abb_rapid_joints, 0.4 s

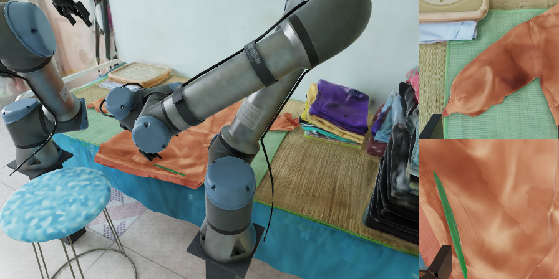R joints 25 -66 -146 -73 56 42, 170 -89 115, 61 5 -79, 78 -24 58, 88. L joints -45 -53 -111 -84 69 41, 376 446 423, 49 -1 -87, -2 -100 0, 88. Camera -453 -572 638, 75 39 -54, 46 -89 0
T_ROB_R: MoveAbsJ [25.0,-66.2,-145.7,-73.0,55.6,42.3], vmax, fine, tool0;
T_ROB_R: g_MoveTo 87.6;
T_ROB_L: MoveAbsJ [-45.2,-52.9,-111.1,-84.2,69.4,41.5], vmax, fine, tool0;
T_ROB_L: g_MoveTo 87.6;

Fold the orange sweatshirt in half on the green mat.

T_ROB_R: MoveAbsJ [44.7,-69.0,-152.5,-72.1,50.2,47.9], vmax, fine, tool0;
